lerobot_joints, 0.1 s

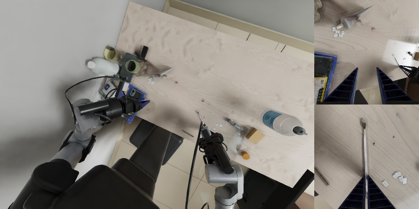R joints -19 -44 30 -107 -47 73 -113, 321 -188 12, 17 29 -94, 87 -49 0, 6. L joints 6 19 7 -140 42 94 46, 296 174 141, 43 -37 -82, 33 -78 53, 41. Camera 483 57 789, -26 8 -96, 54 -81 -21
{"right_j1.pos": -18.7, "right_j2.pos": -43.9, "right_j3.pos": 30.1, "right_j4.pos": -106.7, "right_j5.pos": -47.1, "right_j6.pos": 73.1, "right_j7.pos": -112.8, "right_grip.pos": 6, "left_j1.pos": 5.8, "left_j2.pos": 19.1, "left_j3.pos": 6.7, "left_j4.pos": -139.6, "left_j5.pos": 42.2, "left_j6.pos": 94.2, "left_j7.pos": 46.5, "left_grip.pos": 40}

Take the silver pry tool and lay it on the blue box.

{"right_j1.pos": -19.4, "right_j2.pos": -45.0, "right_j3.pos": 28.7, "right_j4.pos": -110.5, "right_j5.pos": -49.1, "right_j6.pos": 76.5, "right_j7.pos": -110.0, "right_grip.pos": 0, "left_j1.pos": 5.3, "left_j2.pos": 19.1, "left_j3.pos": 13.2, "left_j4.pos": -137.2, "left_j5.pos": 55.8, "left_j6.pos": 86.1, "left_j7.pos": 48.4, "left_grip.pos": 36}
